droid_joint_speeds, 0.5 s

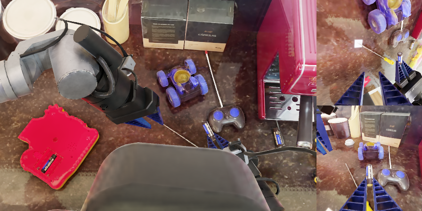R joints 26 -44 28 -140 15 22 -56, 305 -121 69, 83 44 -34, 47 -88 0, 14. L joints -67 57 -59 -108 96 63 21, 322 15 96, -5 -52 -85, 17 -85 51, 31. Camera 61 -13 931, 34 2 -94, 7 -100 0

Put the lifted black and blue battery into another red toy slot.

[0.00, 0.00, 0.00, 0.00, 0.00, 0.00, 0.00, 1.00, 0.01, -0.22, -0.01, 0.12, -0.11, -0.20, -0.28, 0.69]
